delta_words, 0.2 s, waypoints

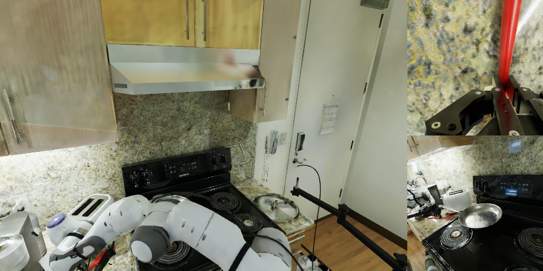R -550 887 718, 3 98 19, -82 -9 57, 13. Camera 903, 0 31 95, 100 0 0

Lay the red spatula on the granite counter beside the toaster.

R left 1 away 2 tipaway 1 close 13
